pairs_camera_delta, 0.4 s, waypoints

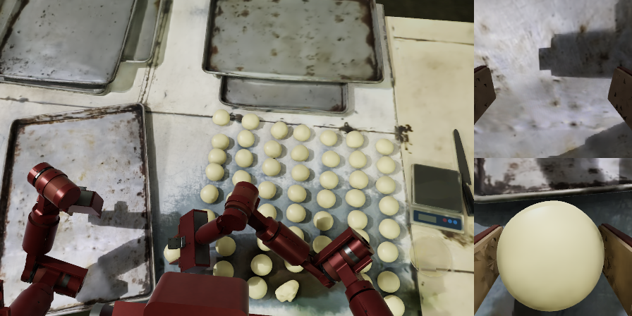R -168 254 1030, -58 42 70, -8 -88 46, 54. L -439 157 1094, -2 42 91, 99 10 -2, 74. Camera 1114, 2 -46 -89

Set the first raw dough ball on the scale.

R: position x=+69 y=-98 z=+43 rotation rx=-1.1 ry=+7.1 rz=+18.8 grip=-2
